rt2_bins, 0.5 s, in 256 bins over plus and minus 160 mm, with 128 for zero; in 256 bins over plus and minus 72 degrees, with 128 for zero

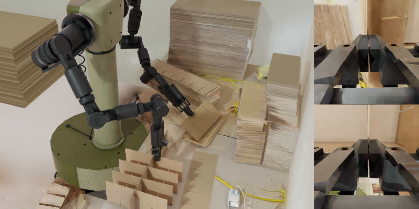R 402 -240 131, 1 0 -100, 1 -100 0, 1. L 450 186 118, 79 -23 -57, -55 15 -82, 1. Camera 873 -1534 1388, -28 78 -56, 94 34 0

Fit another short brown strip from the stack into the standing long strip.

0 130 129 146 128 127 127 156 132 95 189 127 120 111 255
